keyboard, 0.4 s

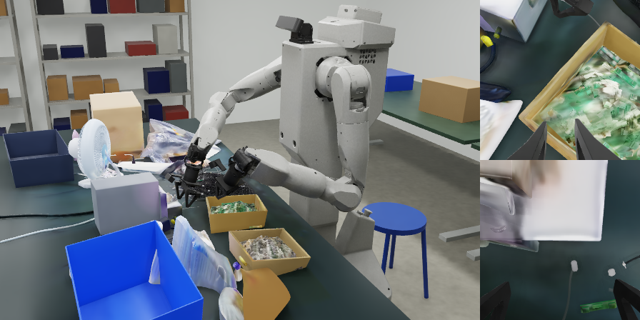R -235 848 1827, -29 94 -17, -46 2 89, 89. L -74 752 1670, -42 82 38, 65 -1 76, 24. Camera 892, 0 34 94, 100 0 0

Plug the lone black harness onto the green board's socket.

R> a2 f1 w4 x1 L> r1
